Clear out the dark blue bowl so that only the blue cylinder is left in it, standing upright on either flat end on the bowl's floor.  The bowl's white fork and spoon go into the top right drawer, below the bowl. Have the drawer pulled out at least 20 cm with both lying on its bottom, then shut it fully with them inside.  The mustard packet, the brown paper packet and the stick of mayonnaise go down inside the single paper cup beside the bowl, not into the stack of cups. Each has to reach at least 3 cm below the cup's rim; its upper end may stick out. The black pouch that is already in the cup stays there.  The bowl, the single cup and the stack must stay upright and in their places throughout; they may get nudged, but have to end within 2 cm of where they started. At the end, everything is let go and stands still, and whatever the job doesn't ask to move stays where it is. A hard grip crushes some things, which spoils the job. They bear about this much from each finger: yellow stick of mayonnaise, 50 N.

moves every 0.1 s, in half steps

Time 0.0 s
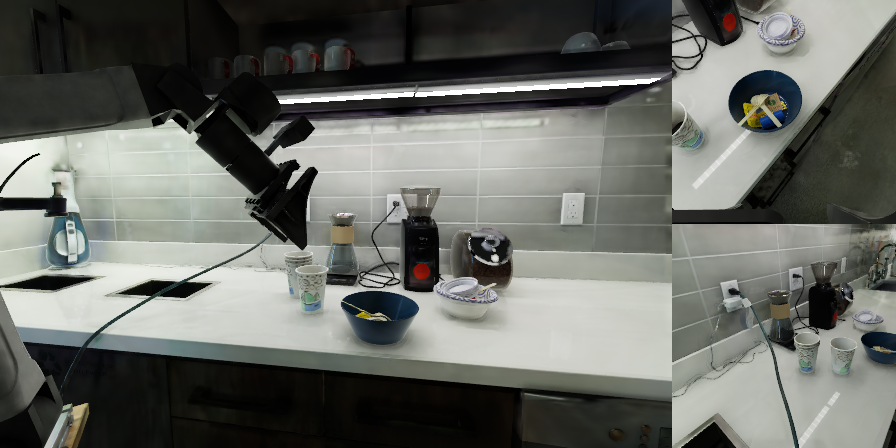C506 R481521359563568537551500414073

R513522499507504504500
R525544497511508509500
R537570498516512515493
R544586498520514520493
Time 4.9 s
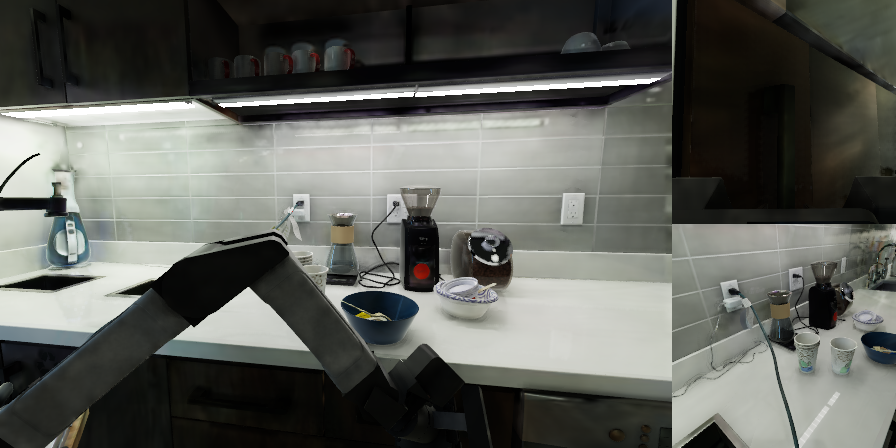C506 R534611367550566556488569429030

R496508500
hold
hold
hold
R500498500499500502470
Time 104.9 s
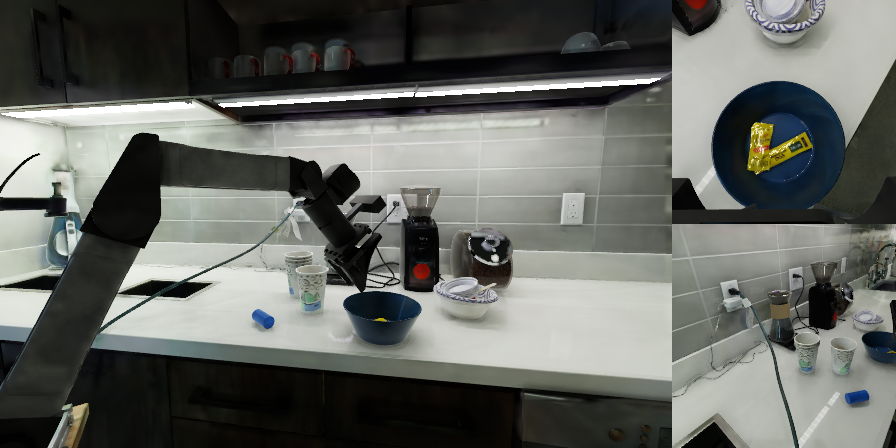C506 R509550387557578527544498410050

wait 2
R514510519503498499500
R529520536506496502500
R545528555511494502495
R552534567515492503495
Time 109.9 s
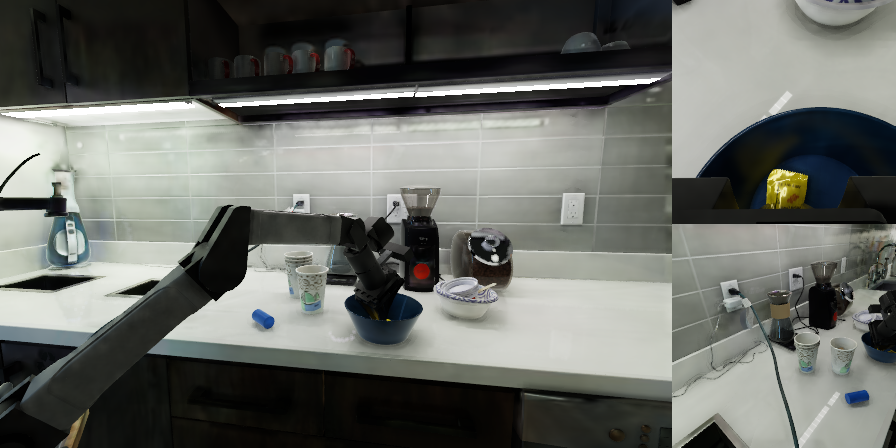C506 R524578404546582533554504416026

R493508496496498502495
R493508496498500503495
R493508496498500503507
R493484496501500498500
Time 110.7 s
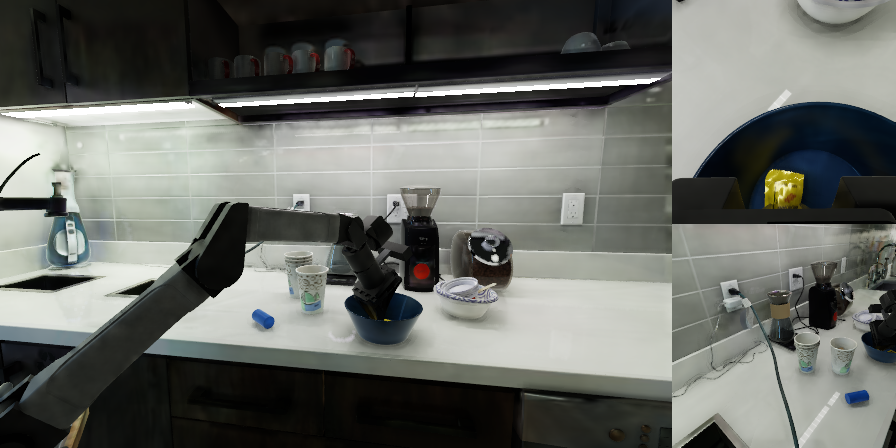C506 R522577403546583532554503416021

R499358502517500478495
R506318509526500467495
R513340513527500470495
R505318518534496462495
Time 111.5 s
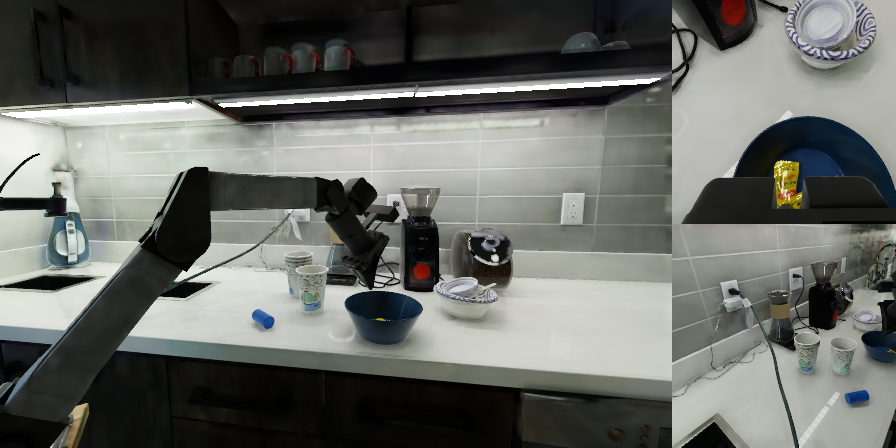C506 R518555402555574540557502418000

R504354531537492462500
R493338533540488457500
R502350534538490460500
R488342537544486454507
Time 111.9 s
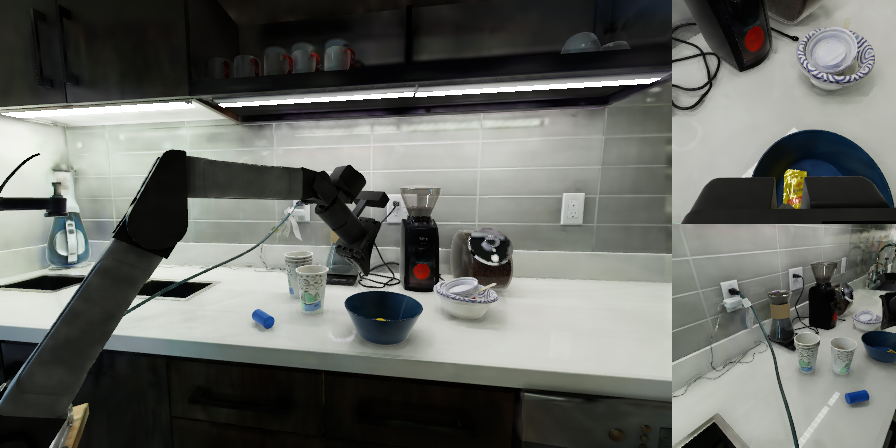C506 R516547404559566547560503420000

R494358534539488461500
R483350537543484456500
R494356534539488458500
R472360539544486454500
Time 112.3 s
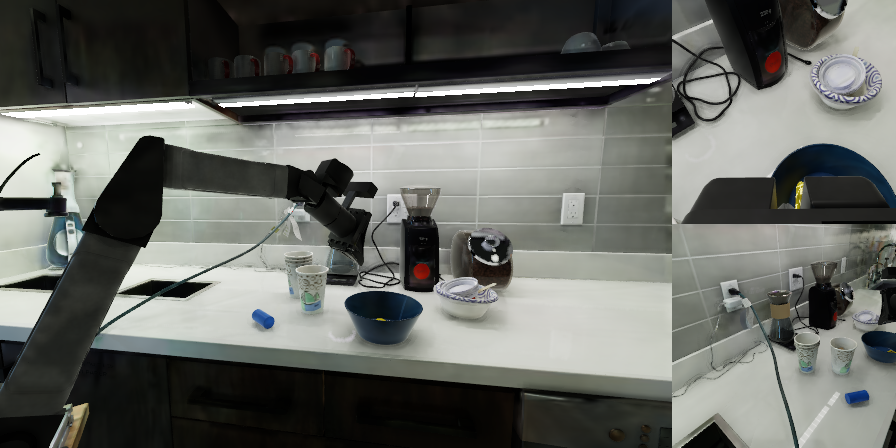C506 R513541407562556555565504424000

R460356548550482449500
R467364540544484454500
R463360550549484450500
R462358552552484445500
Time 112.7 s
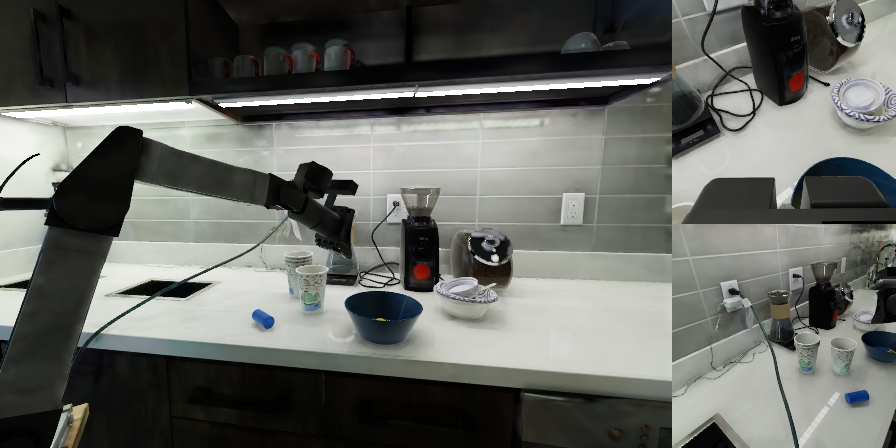C506 R506539412563543565571503429000

R449372546551484447500
R451372547550484449500
R460368543550486452500
R462372537548490455500
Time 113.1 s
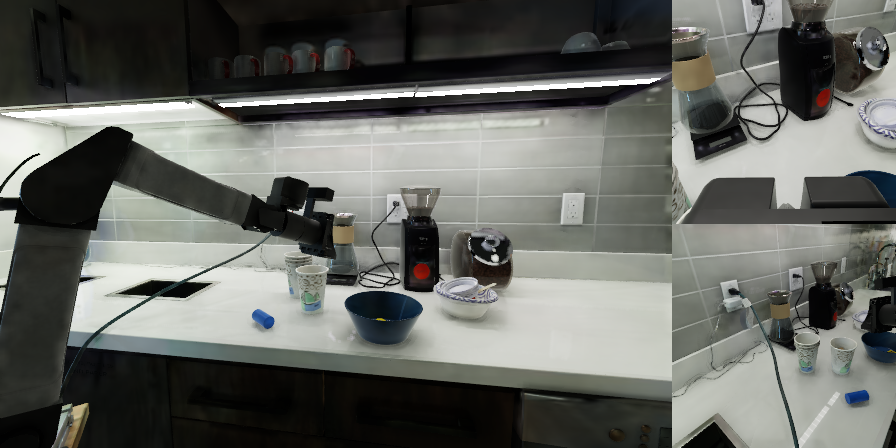C506 R497540419561529574577501436000

R457386534545492460500
R451398535543494463500
R466396523538496467500
R475400517535500472500
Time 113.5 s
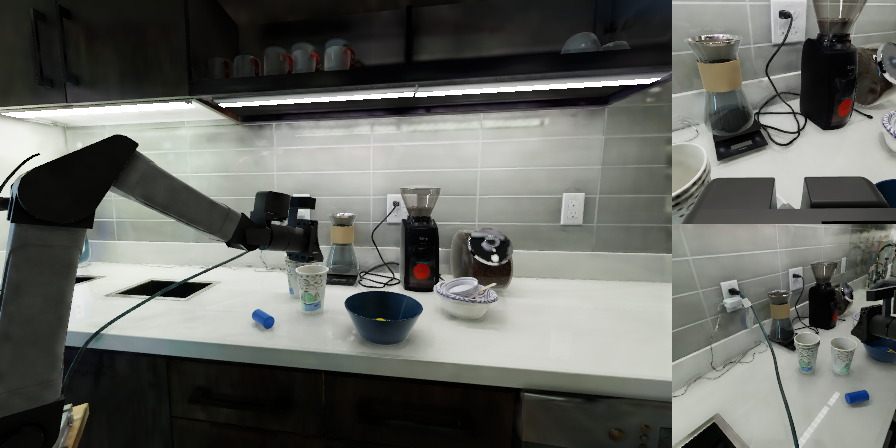C506 R489543425559520578580499440000

R481400511535502475500
R481410511533502478500
R480416509529500481500
R482414510528500482500
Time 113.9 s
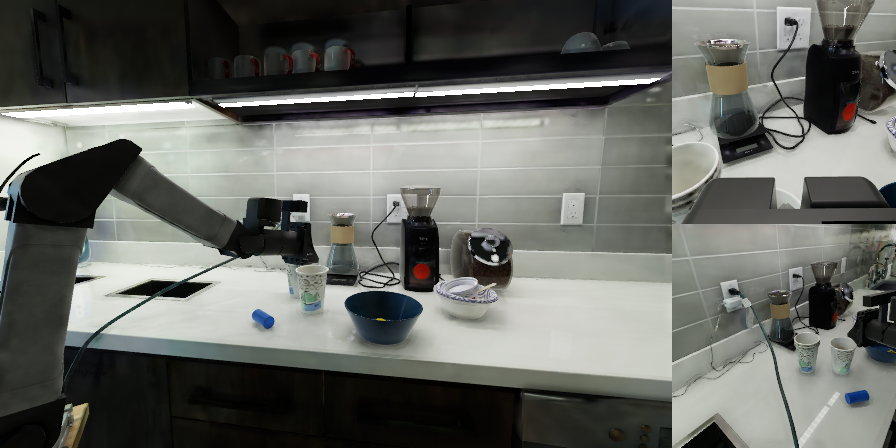C506 R485544426560516579580498440000

R488414507528500482500
R490418505527500484500
R490422505527500484500
R488424507524500485500
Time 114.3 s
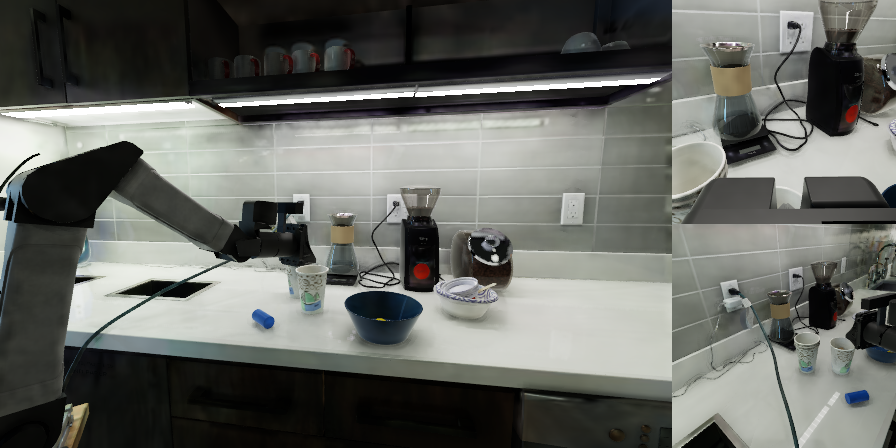C506 R484544427560514579580498440000

R488426507524500485500
R491426506523500486500
R498424503525500487500
R501424503524500489500
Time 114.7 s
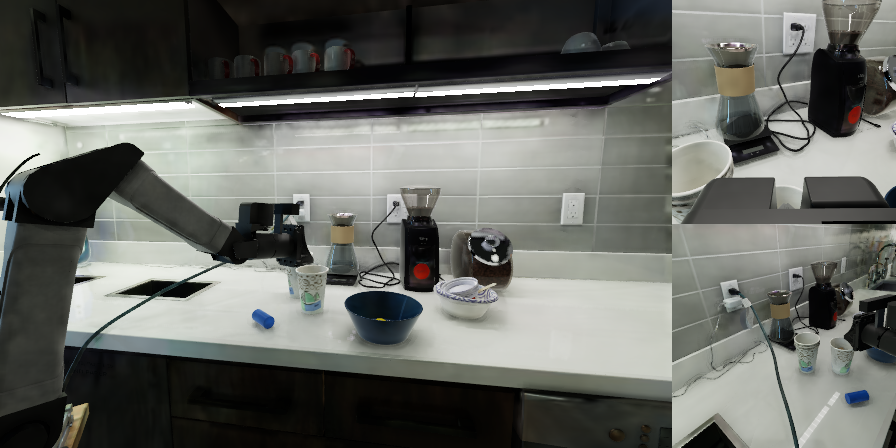C506 R482545428560513579580497440000

R502424501524500489500
R502426501522500488500
R502426501522500488500
R500430500521500490500
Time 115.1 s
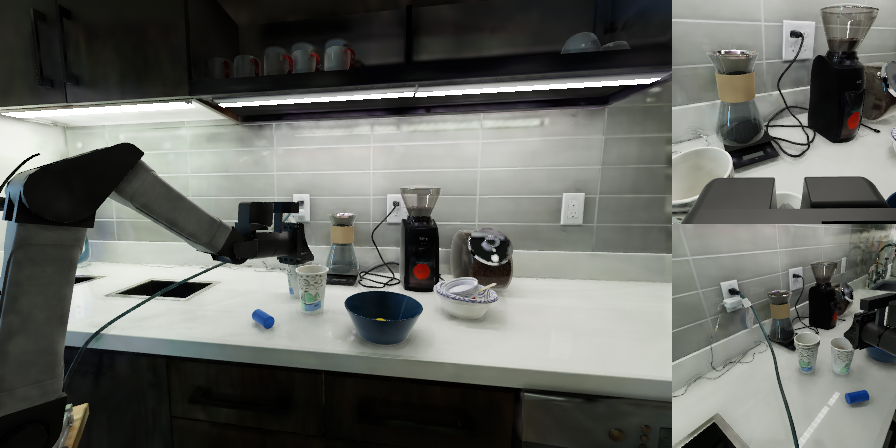C506 R483542429560509579580497440000

R498438499517500492500
R499450497513500494500
R498468499509500497500
R500488500
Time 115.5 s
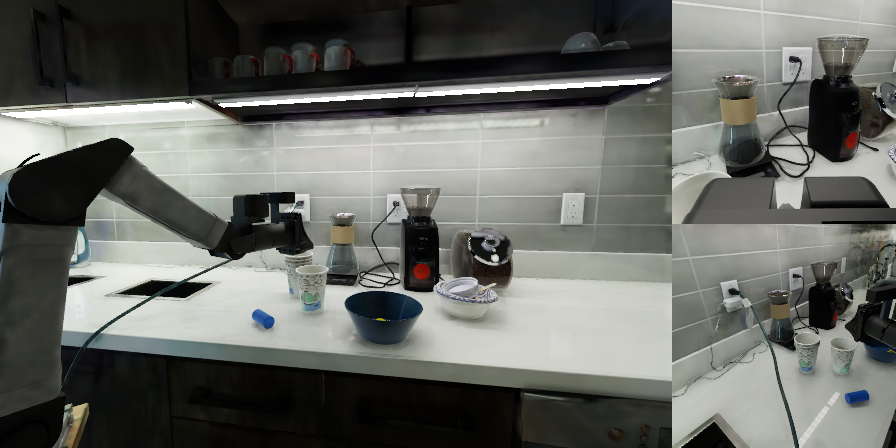C506 R482534428561501580580499439000

R501504503
R502508501
R500508500
R500508500
R499508502
R500508500
R500508500
R500508500
R500508500
R500508500
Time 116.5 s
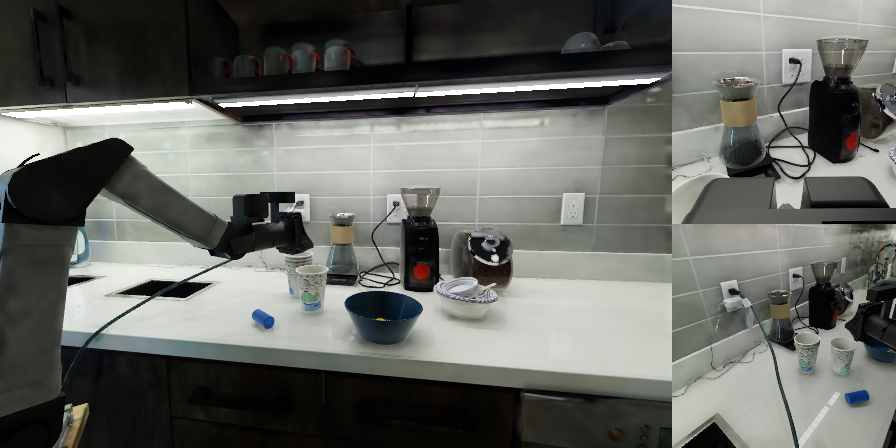C506 R482534428561500580580499439000

R516508479489504510514
R531508456481508519509
R544502436474512526515
R554484420475514527507
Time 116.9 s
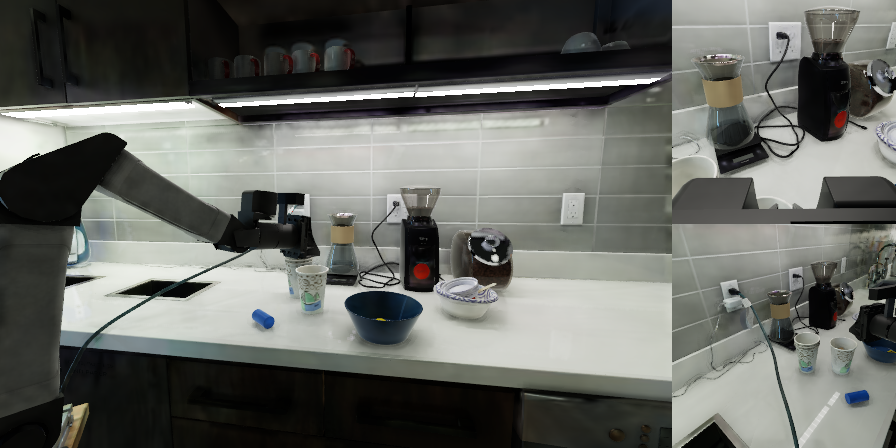C506 R486539424563513577577500437012

R537480436481510521508
R528496437477508525508
R528514435471508531510
R519516448475504527506
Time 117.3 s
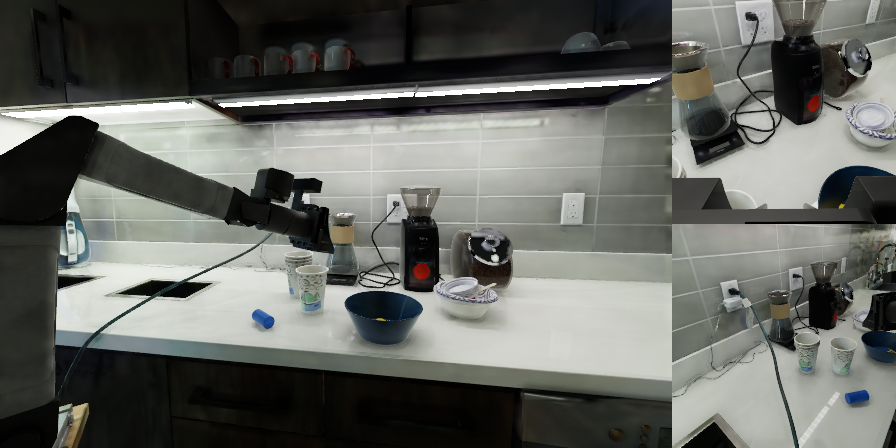C506 R495534412566529569572501430031

R529524440473508530507
R528544437467510536507
R532558435462510540512
R533566431461512542506
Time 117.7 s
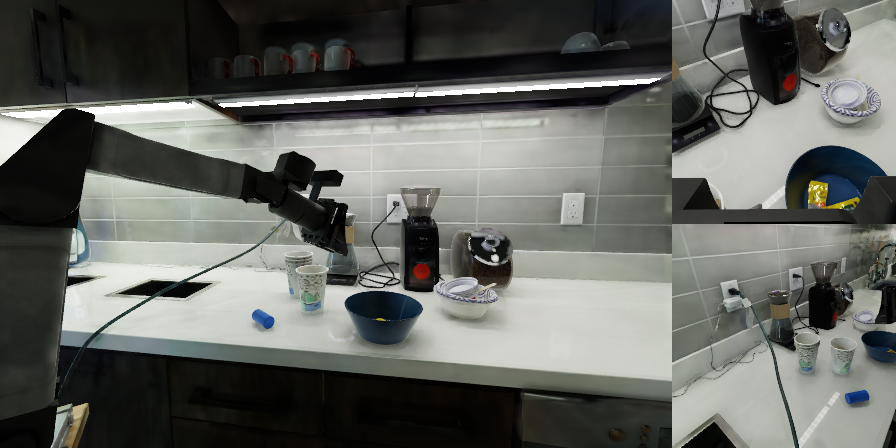C506 R501534405566543561567502426040

R516566446468508534500
R507564452469506533505
R504558460474504529505
R511544464477506525500
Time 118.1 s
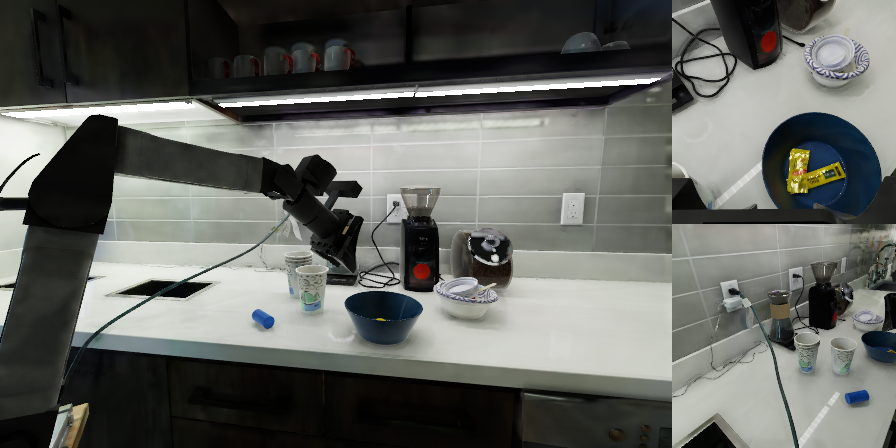C506 R504543396560563549562501422048

R514538466480506520500
R512532470482504517500
R509528475484502514500
R510526478485502512500
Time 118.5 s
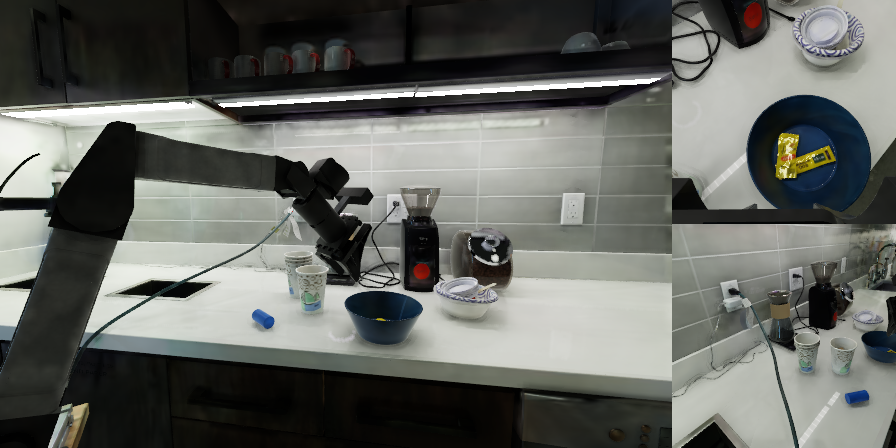C506 R505546393556570544560501420048

R511524479487502509500
R513522480489502510500
R515520481489502510500
R515516484491502506500
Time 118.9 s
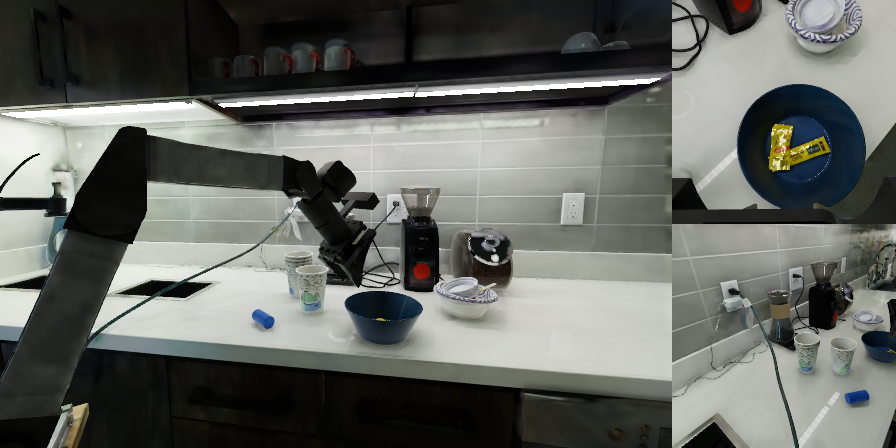C506 R506549390553575539559501419048

R512514489493502503500
R508512491494500501500
R509510494
R509508497
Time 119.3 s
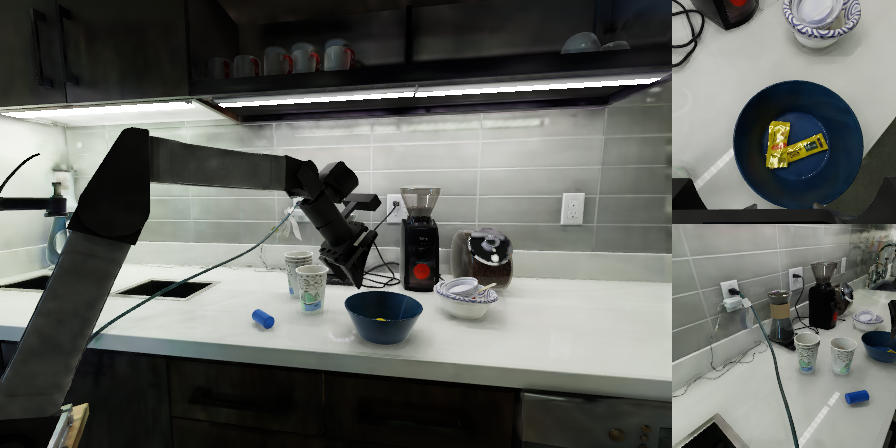C506 R506549390552576538559500419048

R509508497
R509508497
R509506497
R508504498
R506500499
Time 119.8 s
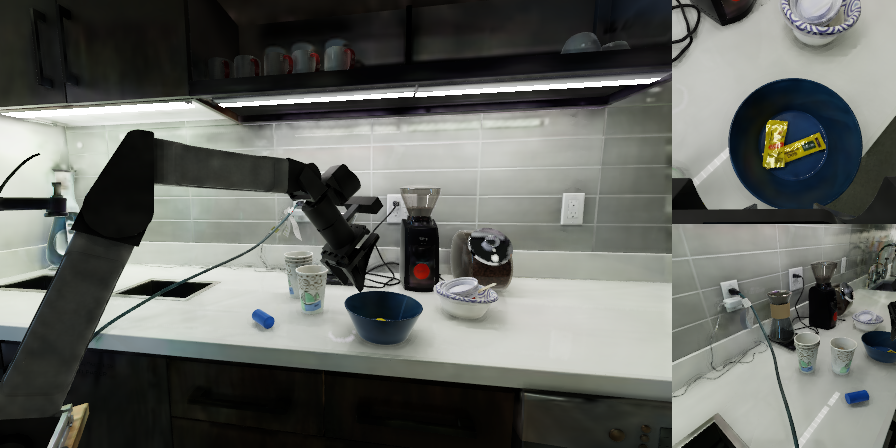C506 R507551389552577537559499419048

R504496500
R502496501
hold
hold
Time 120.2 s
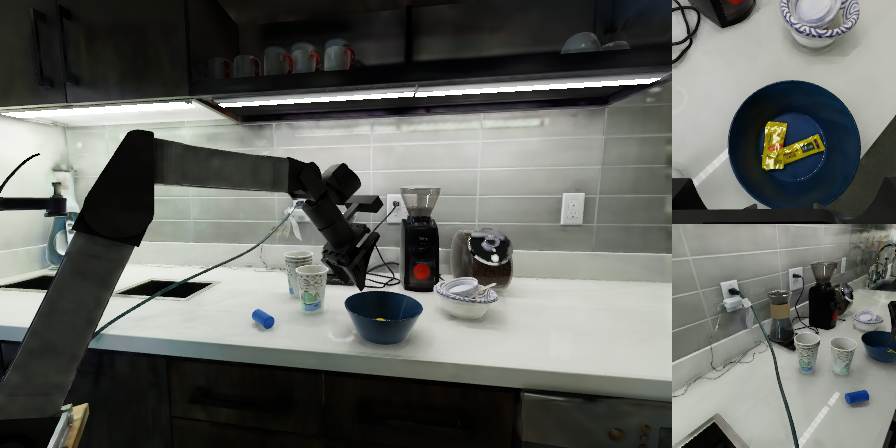C506 R508550389552577537559499419048

hold
R515510517501498503495
R530520534501494503495
R547532552502492504495
R547544556501490506500
